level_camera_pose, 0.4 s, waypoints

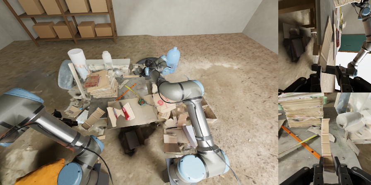R -2 797 935, -77 64 -1, -1 0 100, 28. L -542 857 404, 94 31 12, 31 -95 4, 35. Camera 897, -2 76 65, 100 2 0
R499699484423564499499500600028 L364714351594531512531405504035

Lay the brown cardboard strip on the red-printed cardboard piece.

R499699484423564499499500600000 L368723352599501513501400500030
